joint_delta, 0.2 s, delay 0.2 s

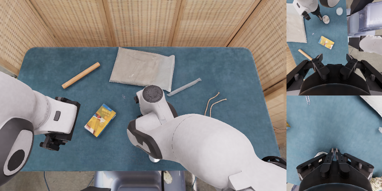R joints 21 26 5 -132 -6 157 -44, 467 -18 20, 0 0 -100, 49 -87 0, 7. L joints -1 -41 0 -152 0 112 46, 337 242 326, 2 0 -100, -100 3 -2, 85. Camera 263 -6 860, 36 3 -93, 10 -100 0

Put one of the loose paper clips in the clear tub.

R496467506492505476497494
